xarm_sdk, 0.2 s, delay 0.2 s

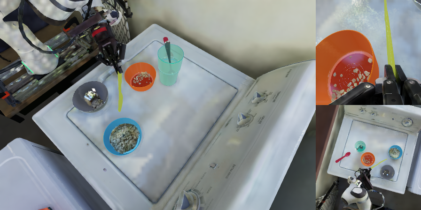R 493 158 56, 76 -30 -58, -61 -64 -46, 7. Camera 868 -42 544, -30 34 -89, 75 66 -1
arm.set_servo_cartesian([493.2, 158.1, 55.7, -141.3, -41.9, -71.9])
arm.set_gripper_position(64)

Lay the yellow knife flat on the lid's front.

arm.set_servo_cartesian([484.8, 155.4, 39.0, -142.2, -40.3, -70.5])
arm.set_gripper_position(1)
